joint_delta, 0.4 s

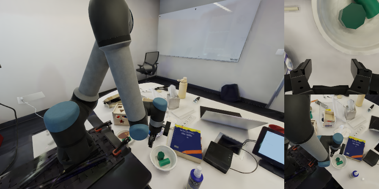R joints -226 -59 138 -162 -89 22, 356 -165 88, -7 10 -99, -92 -38 3, 59. Camera -24 -466 663, 63 63 -45, 70 -71 -2

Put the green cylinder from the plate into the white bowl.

R787530655228380386501
